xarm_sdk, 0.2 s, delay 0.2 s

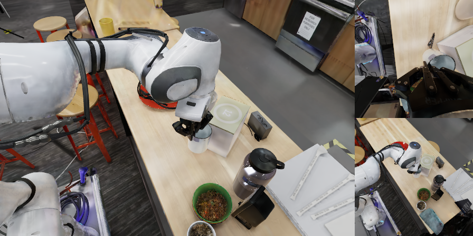R 465 46 165, -2 1 -100, 100 1 -2, 6. Camera 250 -289 697, 29 60 -75, 90 -44 0
arm.set_servo_cartesian([464.8, 45.5, 165.3, -178.6, -0.4, 90.8])
arm.set_gripper_position(55)

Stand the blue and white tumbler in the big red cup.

arm.set_servo_cartesian([456.5, 178.8, 188.9, -179.9, -0.2, 93.6])
arm.set_gripper_position(0)
